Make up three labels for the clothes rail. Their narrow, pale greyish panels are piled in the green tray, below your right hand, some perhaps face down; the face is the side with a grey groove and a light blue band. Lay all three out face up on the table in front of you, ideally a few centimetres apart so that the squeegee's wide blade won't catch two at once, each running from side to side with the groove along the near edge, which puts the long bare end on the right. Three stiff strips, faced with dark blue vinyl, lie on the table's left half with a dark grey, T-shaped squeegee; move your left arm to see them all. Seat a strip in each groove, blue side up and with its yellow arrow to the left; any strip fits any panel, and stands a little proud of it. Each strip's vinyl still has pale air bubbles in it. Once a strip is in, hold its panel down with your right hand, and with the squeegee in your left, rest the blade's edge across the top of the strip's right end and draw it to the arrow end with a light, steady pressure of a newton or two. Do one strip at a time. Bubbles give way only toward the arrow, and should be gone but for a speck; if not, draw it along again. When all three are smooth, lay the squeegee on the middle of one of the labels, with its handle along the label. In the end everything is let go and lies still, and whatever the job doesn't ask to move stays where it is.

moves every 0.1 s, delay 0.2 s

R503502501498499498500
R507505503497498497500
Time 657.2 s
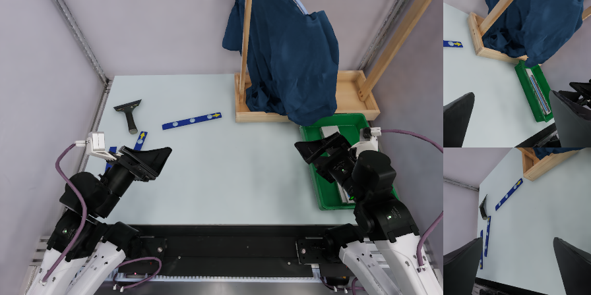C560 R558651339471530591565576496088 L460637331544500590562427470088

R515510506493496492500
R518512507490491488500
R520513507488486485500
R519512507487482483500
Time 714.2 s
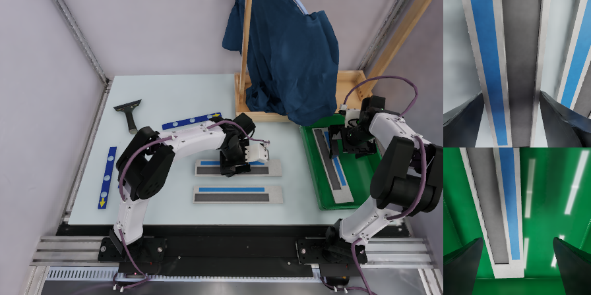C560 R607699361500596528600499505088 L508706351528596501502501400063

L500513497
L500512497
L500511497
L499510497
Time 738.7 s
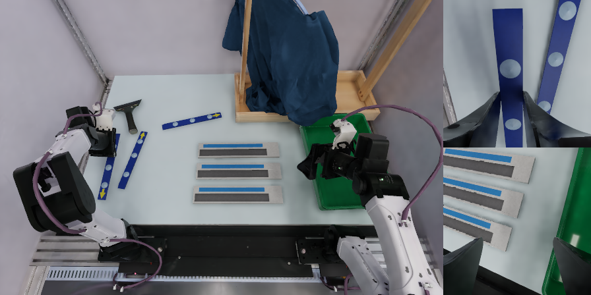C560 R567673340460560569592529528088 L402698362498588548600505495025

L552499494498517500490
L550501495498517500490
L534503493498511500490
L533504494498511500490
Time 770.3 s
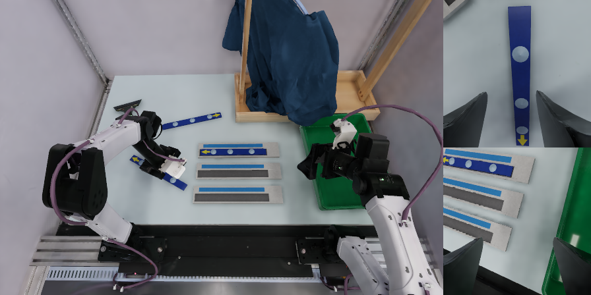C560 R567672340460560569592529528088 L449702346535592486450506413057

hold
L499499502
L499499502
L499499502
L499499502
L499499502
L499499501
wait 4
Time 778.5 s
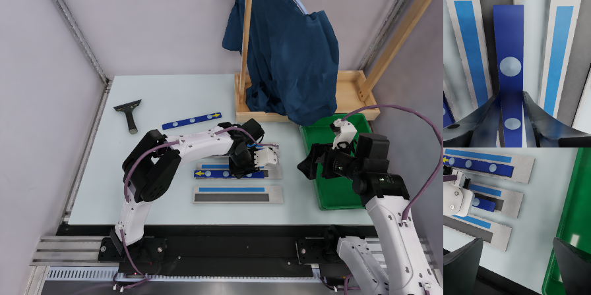C560 R567672340460560569592529528088 L516707345534594496502496400025

L512491510504500495490
L510492508503500496490
L506495504502500498490
L502498501
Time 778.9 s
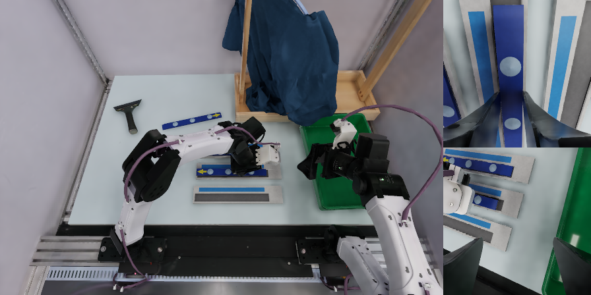C560 R567672340460560569592529528088 L519705347537593499502499400025

L499500499
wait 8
L499502499
L499503499
L500507498
L500509498
L500510498
L500511498
L498513498
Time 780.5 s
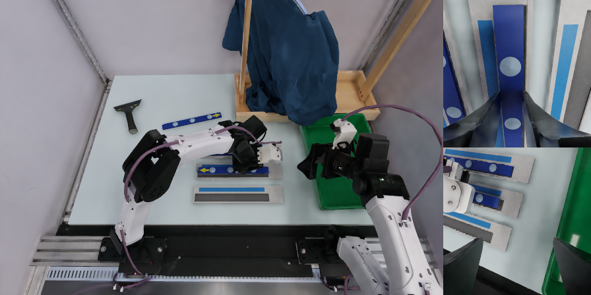C560 R567672340460560569592529528088 L520704348539592501502501400025

L497513497
L497512497
L497511497
L497510497
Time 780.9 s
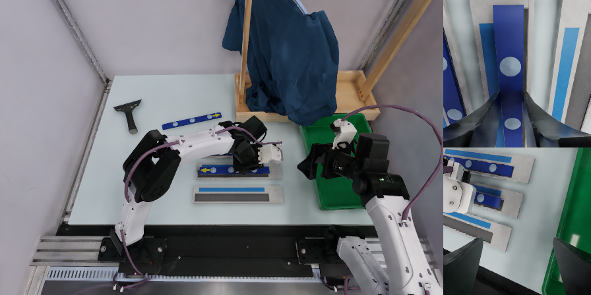C560 R567672340460560569592529528088 L521705349539592501502501400025

L497510497
L497509497
L498506498
L500502499
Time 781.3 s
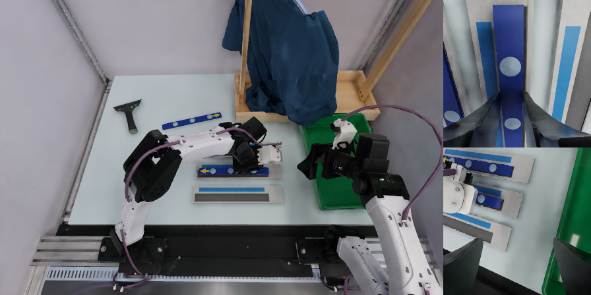C560 R567672340460560569592529528088 L520706348539592501502500400025

hold
hold
hold
hold
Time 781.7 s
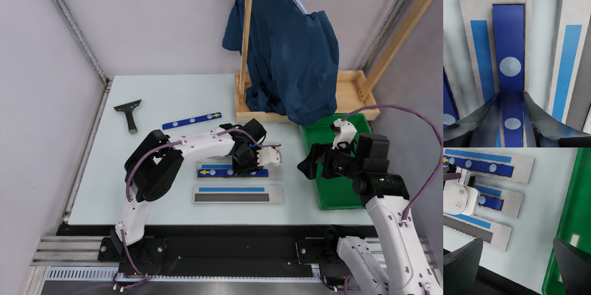C560 R567672340460560569592529528088 L520708348538593500502500400025

L500500500
L500500500
L499502500499500501490
L499504500
L499505500
L499505500
L499503500
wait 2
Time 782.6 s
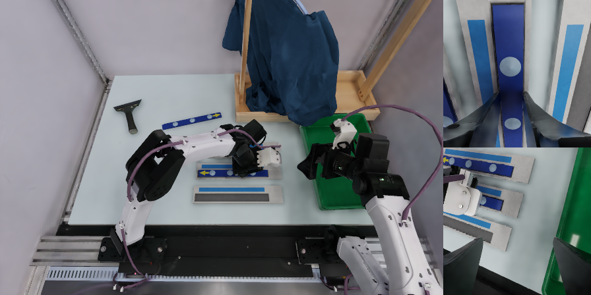C560 R567672340460560569592529528088 L520709348537593500502499400025

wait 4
L499501500499500501514
L499501500499500501512
L499500500500500501511
hold
hold
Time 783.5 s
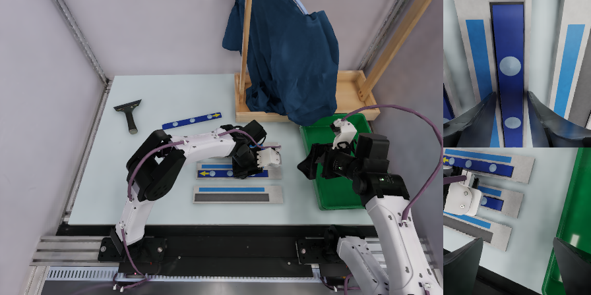C560 R567672340460560569592529528088 L520709347537593500502499400036

hold
L500497501
L500495501500500499500
L501491501501500498500
L502487502
L503481501502500496500
L504475502503500495500
L501466506503499494500
L498457510504498493500
L487448522504497492500
L478443533504496491500
L472448541503496491500
L470457540503497492500
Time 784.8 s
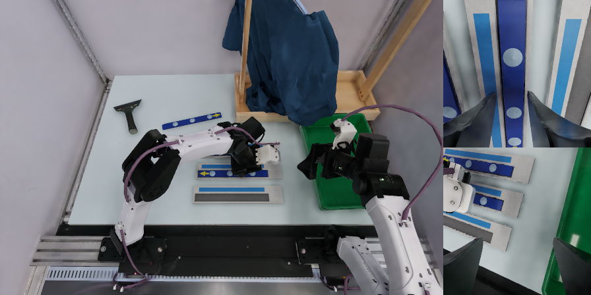C560 R567672340460560569592529528088 L517703351539592502505500400037

L473466533502500493500
L475473529502502493500
L477475531502502493500
L477478535502502492500
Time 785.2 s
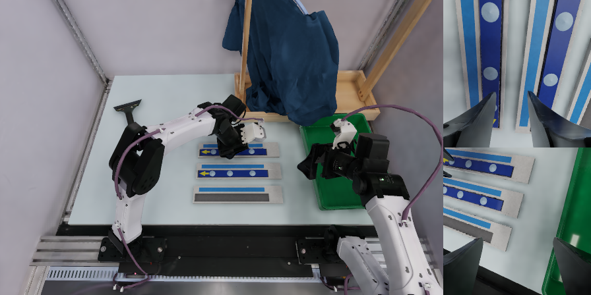C560 R567672340460560569592529528088 L507697363541591506513501401037

L485481524502503493500
L485488523501503494520
L484495523500503495521
L480496529499502495516
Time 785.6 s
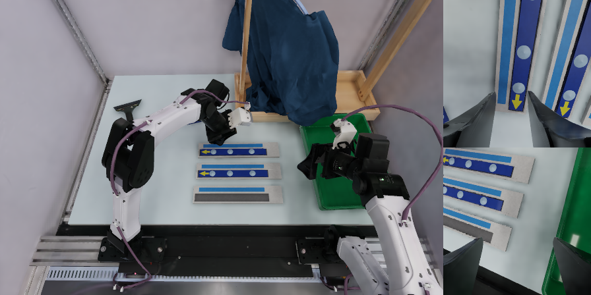C560 R567672340460560569592529528088 L497692375545589511516503401041

L485495523500502495500
L481494525500502495500
L482494524500502495500
L480492531500502494500
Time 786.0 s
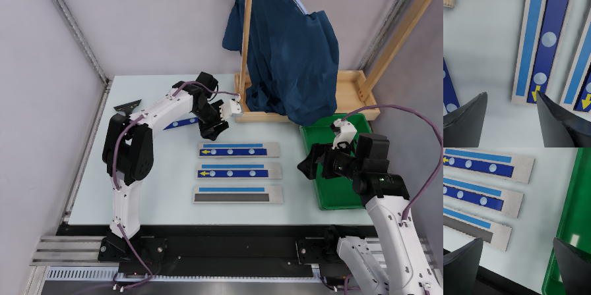C560 R567672340460560569592529528088 L491693382546588511518503402057

L486494522500502495500
L481497523499501495500
L481498522499502495500
L481497527500502494500
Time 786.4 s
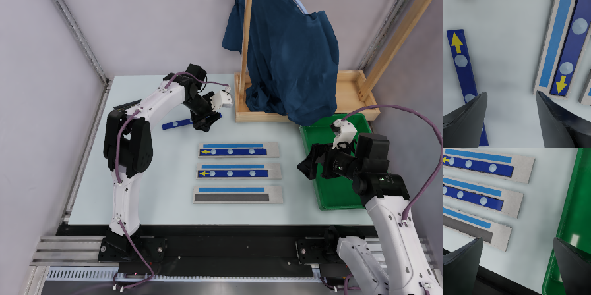C560 R567672340460560569592529528088 L483693392547587513521503402057

L480503529500501494500
L479508526499500494500
L484508521499501494500
L489508516500502494500
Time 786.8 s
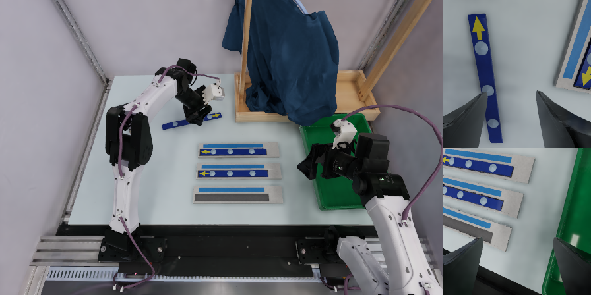C560 R567672340460560569592529528088 L478694400549586514523503403057

L493505512500502494500
L496502511501502494500
L497500511501502494500
L498499510501502494500
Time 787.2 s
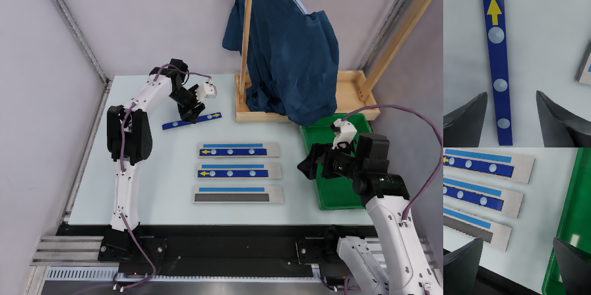C560 R567672340460560569592529528088 L472699405550586514525501403057

L499498508501502495500
L499498506501502495500
L499498505501502495500
L499498506501502495500
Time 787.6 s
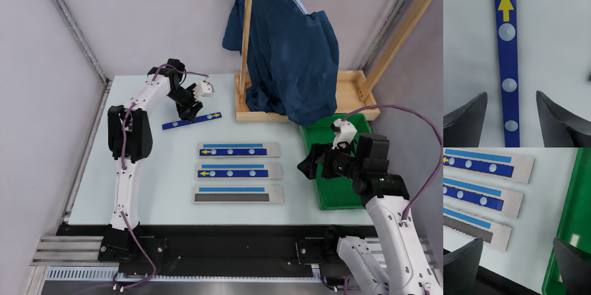C560 R567672340460560569592529528088 L470701408551585515526501403057

L499498507501501495500
L500497506501502495500
L502495503501502496500
L503493502502502496500
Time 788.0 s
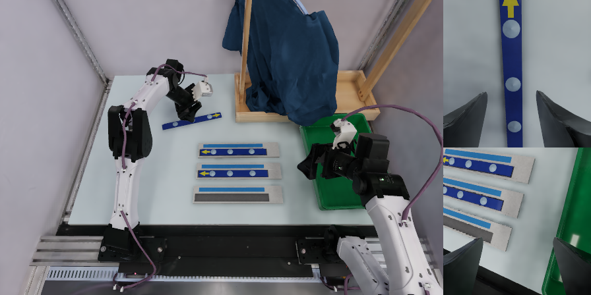C560 R567672340460560569592529528088 L469703410551585515527501404057

L503492501501502496500
L503492501501502496500
L503493501501502496500
L502494501501502497500
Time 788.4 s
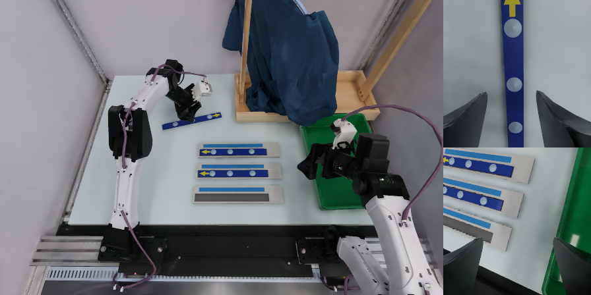C560 R567672340460560569592529528088 L469703410552584515526501404057

L501496500
L500497500
hold
hold
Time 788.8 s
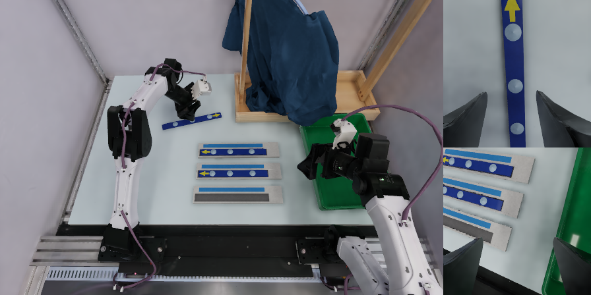C560 R567672340460560569592529528088 L470702410555582515525501403057

hold
hold
hold
hold
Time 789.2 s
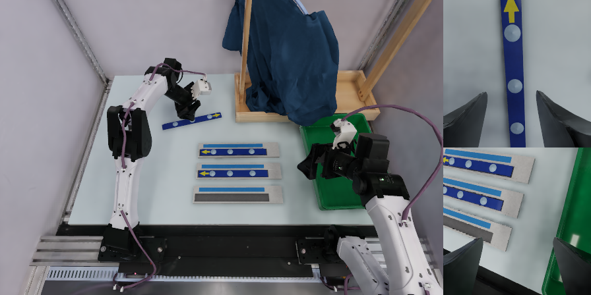C560 R567672340460560569592529528088 L470701410555582515524501403057

L499506500
L499512500499499501500
L499517499
L499521499499498501500
L499524498498498501500
L498523499498498502500
L499520501499498502500
L499519501499497502500
L498521499498497502500
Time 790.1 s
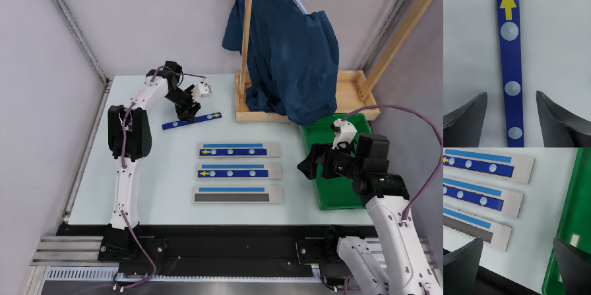C560 R567672340460560569592529528088 L470705410555582514524500403057

L498522498498497502500
L498521498498497502500
L498519499498497502500
L498516499498497502500
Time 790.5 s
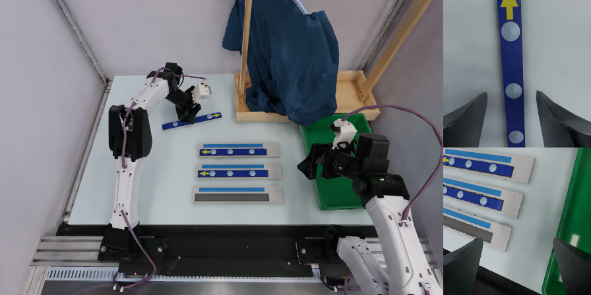C560 R567672340460560569592529528088 L470707410555582514524500403057

L498514499498497502500
L498513499498497502500
L498513499498497502500
L498512499498498502500
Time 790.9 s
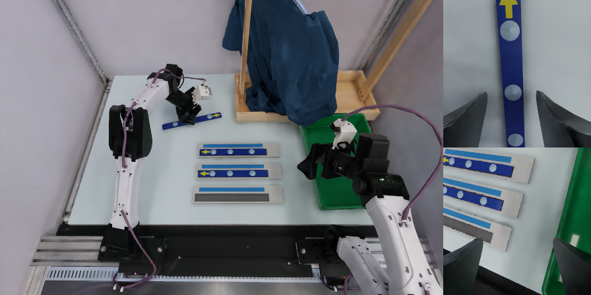C560 R567672340460560569592529528088 L470708410555582514525500403057

L498510499498498502500
L499505499
hold
L500498500
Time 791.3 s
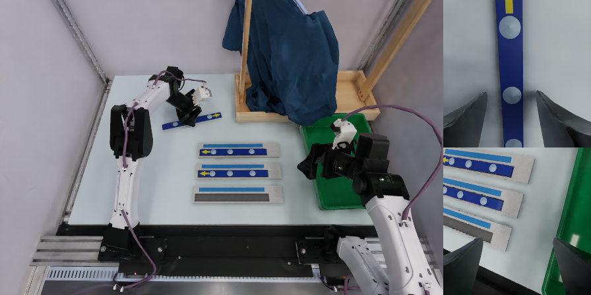C560 R567672340460560569592529528088 L469711409554583513527498404057

L500497500
L500497500
L500498500501501500460
L500498500501501500460
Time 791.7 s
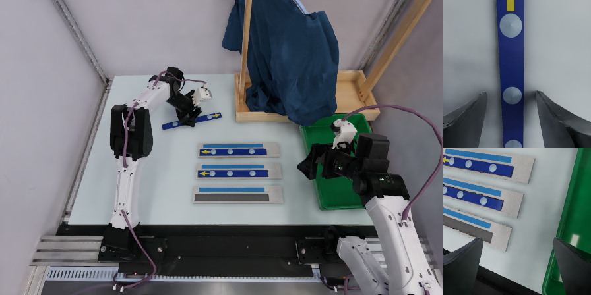C560 R567672340460560569592529528088 L469712410553584514528498404057

L500498499500500500460
L500498498500500500475
L500498498500500500475
L500498498500500500475
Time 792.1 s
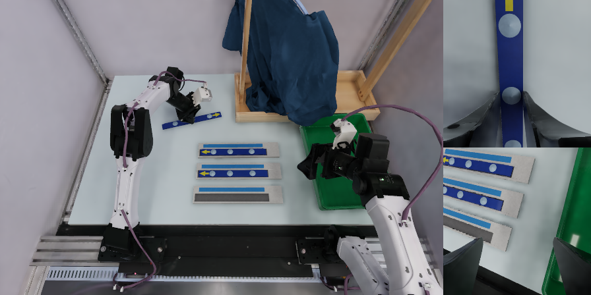C560 R567672340460560569592529528088 L469712410553583514528499404025

L500495499
L500492499501500500490
L501484501502500499490
L501476502504500498490
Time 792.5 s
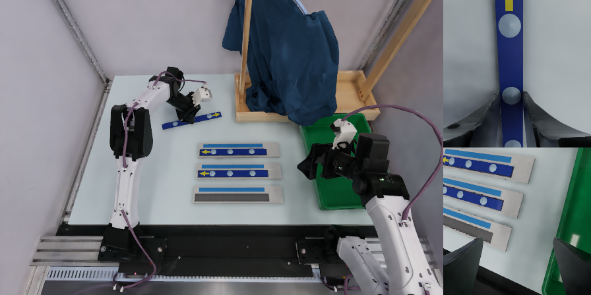C560 R567672340460560569592529528088 L469712410553583514528499404025

L500469502506500498490
L500461501507500497490
L498459495504493499490
L496459492501486501490
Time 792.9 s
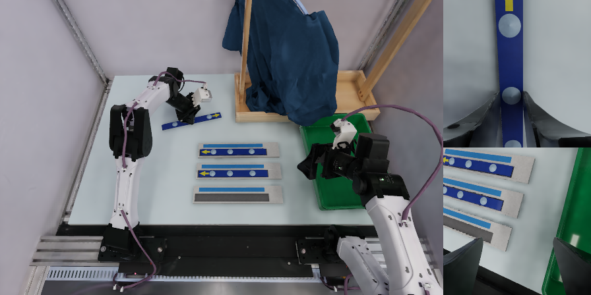C560 R567672340460560569592529528088 L469711408553584514528498404025

L492465484497480504490
L489470482495476505490
L488475479494474506490
L489477479494473506490
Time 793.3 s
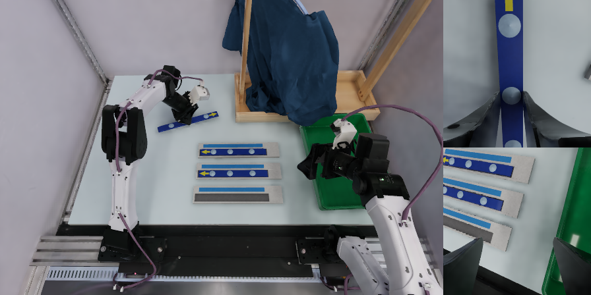C560 R567672340460560569592529528088 L466705403549586516539495408025

L490479479496473506490
L490480479497472505490
L489481479498471505490
L489482481499471506490
